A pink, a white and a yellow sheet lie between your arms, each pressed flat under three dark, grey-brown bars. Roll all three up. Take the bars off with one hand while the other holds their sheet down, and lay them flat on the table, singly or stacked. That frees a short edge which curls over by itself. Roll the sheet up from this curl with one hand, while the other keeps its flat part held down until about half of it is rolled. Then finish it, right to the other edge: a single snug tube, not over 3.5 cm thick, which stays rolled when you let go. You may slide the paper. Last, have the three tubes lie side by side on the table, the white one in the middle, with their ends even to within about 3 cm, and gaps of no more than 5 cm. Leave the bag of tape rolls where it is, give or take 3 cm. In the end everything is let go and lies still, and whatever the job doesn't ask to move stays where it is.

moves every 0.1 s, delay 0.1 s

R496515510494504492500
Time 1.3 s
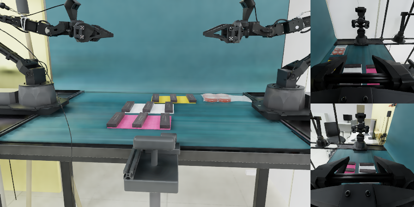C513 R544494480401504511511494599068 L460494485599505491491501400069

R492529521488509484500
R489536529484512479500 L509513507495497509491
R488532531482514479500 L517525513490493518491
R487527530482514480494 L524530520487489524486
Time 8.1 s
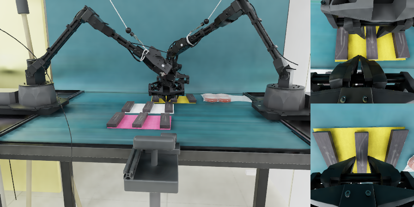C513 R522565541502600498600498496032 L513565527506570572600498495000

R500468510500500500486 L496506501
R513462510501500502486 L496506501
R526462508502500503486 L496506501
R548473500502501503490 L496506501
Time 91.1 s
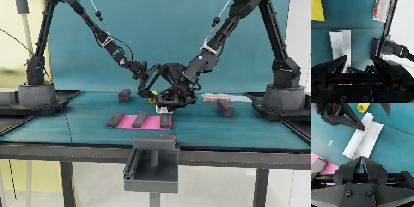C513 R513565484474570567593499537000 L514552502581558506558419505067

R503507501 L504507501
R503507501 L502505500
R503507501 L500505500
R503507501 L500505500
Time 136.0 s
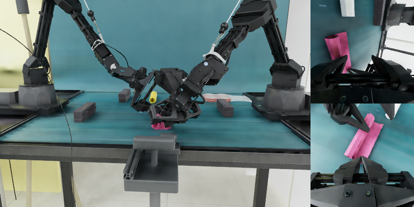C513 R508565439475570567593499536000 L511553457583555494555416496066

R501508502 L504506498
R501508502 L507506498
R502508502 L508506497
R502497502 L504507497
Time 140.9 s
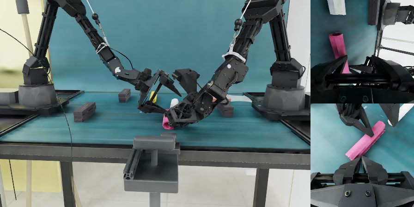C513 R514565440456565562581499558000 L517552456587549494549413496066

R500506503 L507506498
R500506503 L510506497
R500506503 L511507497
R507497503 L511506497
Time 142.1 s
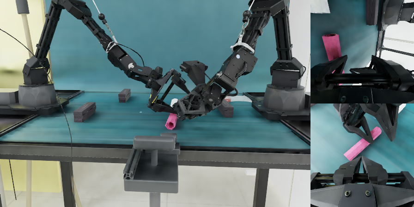C513 R521560440458565563582498557000 L525552455584554494554416494067

R500495502 L507468500498499495500
R500496502 L506474498498500495500
R500498501 L506476498499500495500
L506476498499501495500
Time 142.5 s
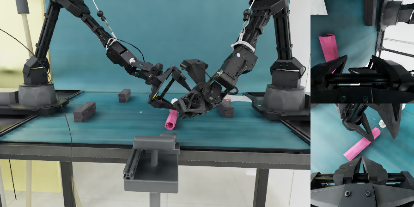C513 R521558440457565563582498558000 L526549455583555494555416494067

L506476498499500495500
L504481499499500496500
L502489500
L501495500
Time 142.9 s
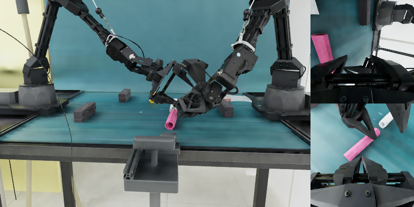C513 R521558440457565563582498557000 L527544455585551493551414495067

L501498500
hold
hold
L493502522499502506500
L485504543498504513500
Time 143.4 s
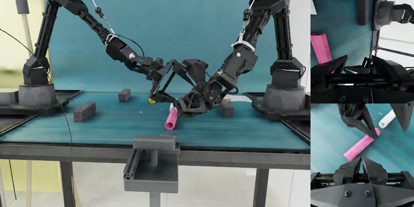C513 R521558441457565563582498557000 L527543455585552493551414495067

R499492502497503499514 L479507563499504517495
R498483504494507498508 L475512569499504519495
R495484506487513497514 L473514563499504520493
R492490508482518496508 L471515559500504521500
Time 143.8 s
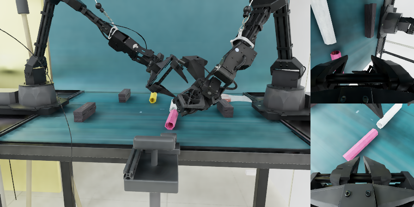C513 R521556442462569562584498553010 L523543476575565488565424495063

R491494508479520496518 L471515558501503522495
R490496508478520496513 L474512559501502521500
R490496506477519496519 L476509560502501521495
R489496505477519496513 L477509560502500522500
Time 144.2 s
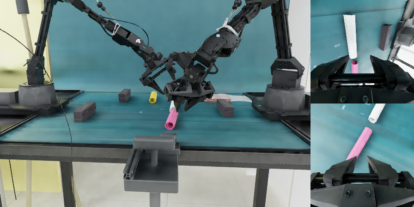C513 R520554446481584552595502532030 L514546497557581488581442492057

R489496506476520497517 L476513559502500524500
R488496505476519498511 L476516560503499525500
R488496505476519498508 L475517560503498526500
R488496505476519498500 L475517561504497527500
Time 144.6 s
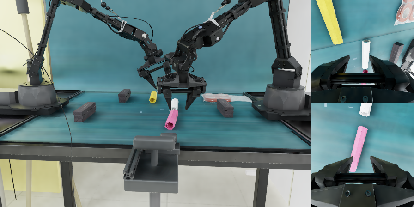C513 R518554450496595530600502508049 L507547520535594493593465490054

R487496506476519499500 L474517560505495527500
R486496506476519500500 L475516561506494527500
R488495503484512501500 L483513538503496519500
R490495499492506502500 L490510516501498510500
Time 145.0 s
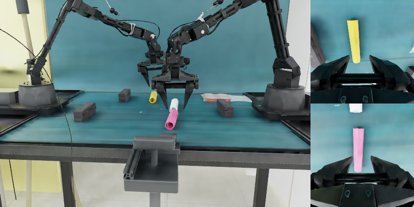C513 R516554454504600502598496483050 L500550543505600502600496495054

R492495494496501503500 L496508501499499505500
R493495494498500503500 L499508496499500503500
R493495495 L499508495499500503500
R493495496 L499509495
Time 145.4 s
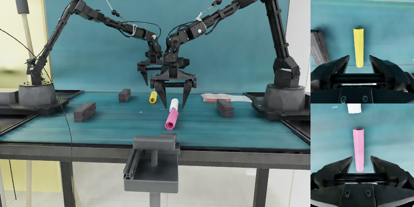C513 R515554454503600500598497482050 L499551545502600503600498495054

R494496496 L499506496
R497498497 L500503497
R499499498 L499502499
hold
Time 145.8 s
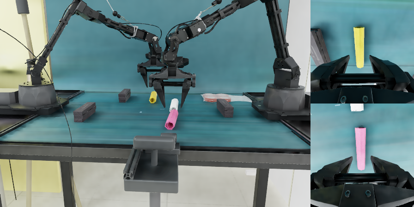C513 R514553453502600500598498482050 L499552543501600502600500495054

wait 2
R499510499
R499520499
R500530500
R503537501500500497500
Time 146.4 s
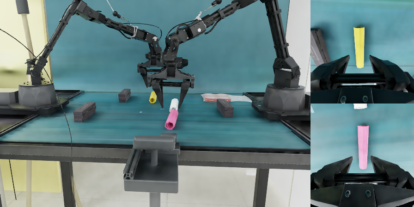C513 R512554452499600499598501482050 L499552544500600502600500495054

R507536502501500496500
R508531502501500496500
R508522502501499496500
R508516502501500496500
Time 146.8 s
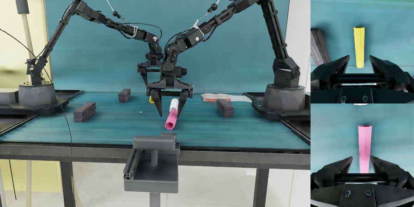C513 R511561452498600499598502482050 L499552544500600502600500495054

R508513502501500496500
R508513502501500496500
R508512502501500496489
R508512503501500496489
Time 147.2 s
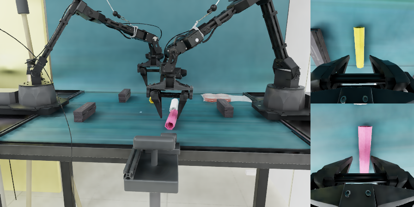C513 R511563452499600499598501482049 L499552544500600502600500495054

R506508502501500497486 L500511498
R504505502500500498491 L500521496
R503502501500500499487 L499529494
R502500501500500500491 L497532492
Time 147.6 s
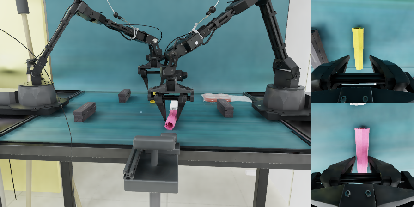C513 R513565452501600499598499482032 L499556543502600502600499495054

R501484501500500500495 L497527493
R500467501 L496523496
R500456504 L497514498
R496450507499499503500 L496508498
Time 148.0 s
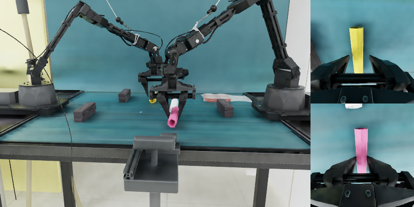C513 R515561453505600500598495482027 L500563542502600502600499495054

R504464529499498503500 L496505498
R513478548499497502500 L496504498
R520489563 L496504498499499501486
R523493566499500501500 L496504498499499501486
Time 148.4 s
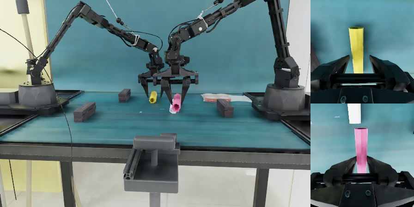C513 R519552463505600499599495487027 L499564542501600502600499495051

R524494565 L497502499499500501484
R524495564500500503500 L498501500499500500491
R522497559500501504500 L499499500499500500488
R521499555500502504500 L499500501500500500492
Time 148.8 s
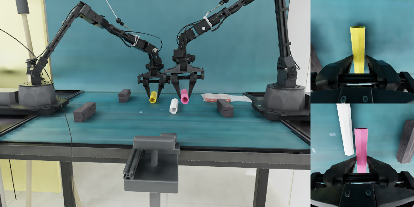C513 R529552485505600498599495489027 L499565541501600501600499496032

R513509536500501503500 L500485501500500500495
R506518519 L500470501
R500525505 L501457501
R500531501 L506447502501500497500
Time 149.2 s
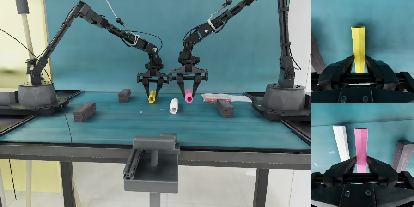C513 R533556496502600499599498488027 L497563540497600500600503496027

R500526501 L511457487502505496500
R500520501 L514471471502509496500
R500511502 L513482473502508496500
R500506501 L509488482501506497500
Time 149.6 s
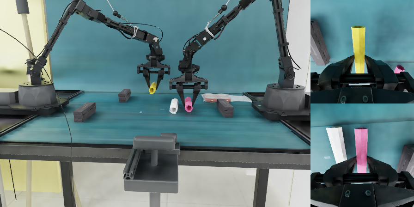C513 R533563496502600499599498488027 L499553536498600500600502491027

R500503501 L503490496
R500502501 L501490504
R501502501 L501490504
R501502501 L501490504
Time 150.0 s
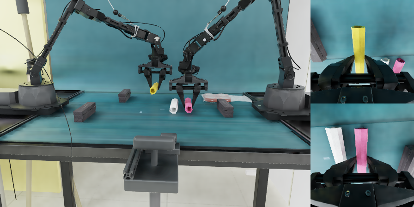C513 R533564496502600499599498488027 L500552532499600500599501487027

L501492502
L501495501
L501498501
hold
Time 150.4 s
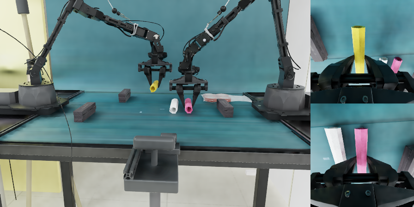C513 R533565496502600498599498488027 L500550533501600501599500488027

hold
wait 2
R500499501500500500506
R499499500500500500506
R500499500500500500513
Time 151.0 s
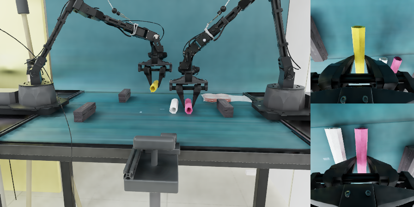C513 R533565496502600498599498488030 L500550533501600501599499488027

R500499500500500500509
R499484500500500500505
R500470500
R499457500
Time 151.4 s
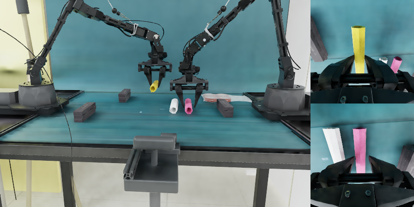C513 R535563496504600498599496488040 L500550533501600501599499487027

R498451500
R516455494501501501500 L505499477
R532458488500501500500 L508500455500499501500
R545463484 L510501436
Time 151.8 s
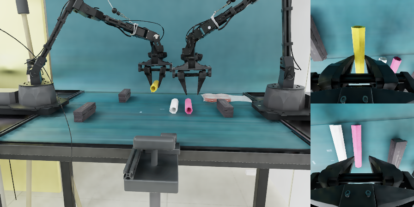C513 R538549495504600498599496488040 L501550531501600501599499489027

R550466481 L511502426
R552468480501500501500 L508505434
R553469480501499503500 L505508444
R534481486 L501517467
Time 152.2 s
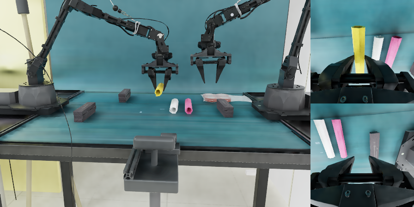C513 R558536488502600498599498487040 L506550505502600501599498488027

R516493493 L498527484
R503500497 L496535496
R501500498 L494541498
R500500498 L493537498500500503500
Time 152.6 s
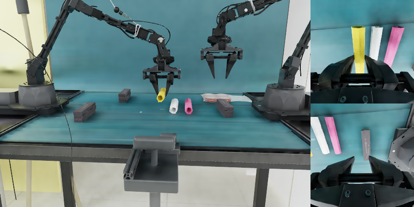C513 R562534487501600499599499488040 L507555502504600501599497487027

R500500498 L493530498
L492522498500500503500
L492516498500500504500
L492514498500500504500
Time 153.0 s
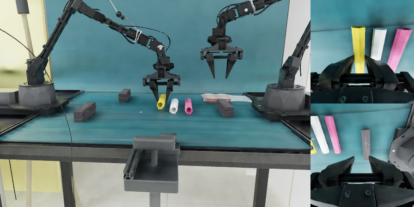C513 R562534487501600499599499488040 L507561502504600501599496487027

L493513498500500504500
L493512499500500504500
L493512498500500504500
L494509499
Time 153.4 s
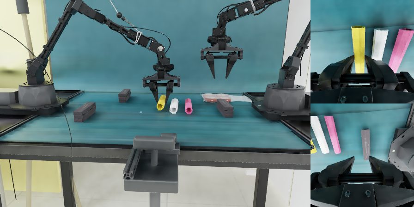C513 R562534486501600499599499488040 L507562502503600501599497487027

L496505500
L498503500
hold
hold
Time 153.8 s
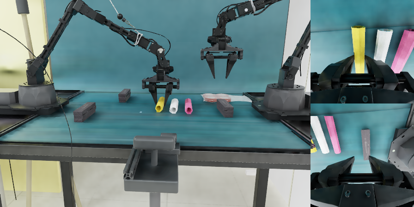C513 R562534486501600499599499488040 L506564502501600501599499488027

hold
hold
L500499500500500500507
L500499500500500500507
L500499500500500499512
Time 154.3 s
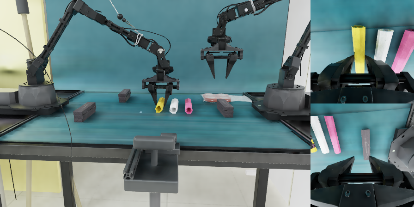C513 R562534486501600499599499488040 L505564502501600501599499488030

L500498500500500499509
L500482500500500500505
L501465500
L499453500
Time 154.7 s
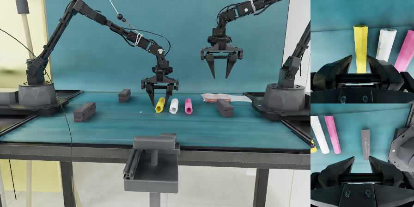C513 R562534486501600499599499488040 L503563502497600501599503488040

L497446500500500496500
L476453498500500498500
L456461496500500500500
L442468495
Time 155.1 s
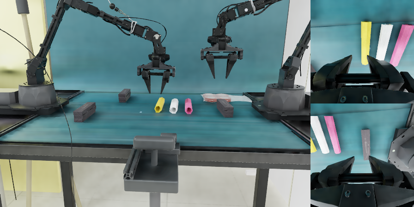C513 R562534486501600499599499488040 L496548501498600501599503488040

L438472494500501501500
L437473495
L436476495500500499500
L436477496500500496500
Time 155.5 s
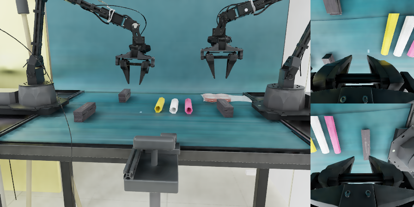C513 R562534486501600499599499488040 L476540499496600501599504488040

L436479497500500495500
L459488498500500496500
L481496499
L495502500
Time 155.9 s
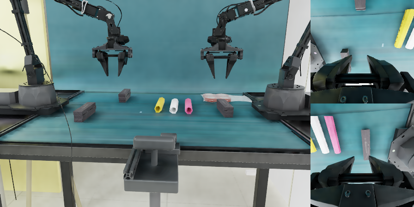C513 R562534486501600499599498488040 L457533498502600501599498488040

L499503501
L500503501
L500502501
L500502500
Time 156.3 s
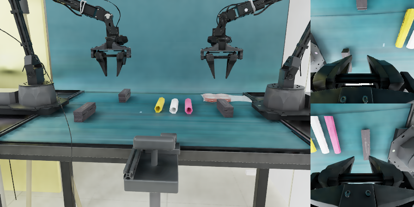C513 R562534486501600499599498488040 L457533498502600501599498488040

hold
hold
hold
hold
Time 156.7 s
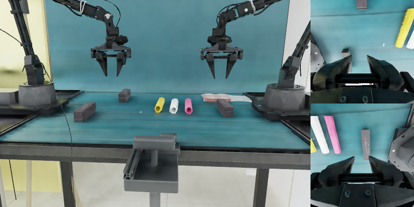C513 R562534486501600499599498488040 L457533498502600501599498488040

hold
hold
hold
hold
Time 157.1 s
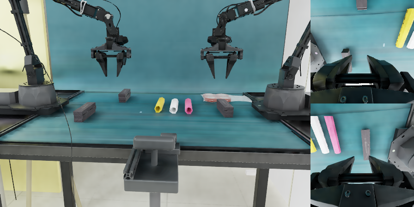C513 R562534486501600499599498488040 L457533498501600501599499488040

hold
hold
hold
hold
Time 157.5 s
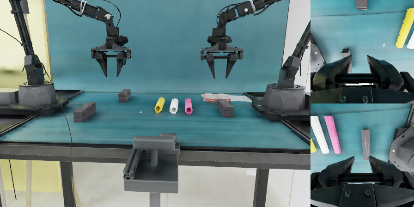C513 R562534486501600499599498488040 L457533498501600501599499488040

done
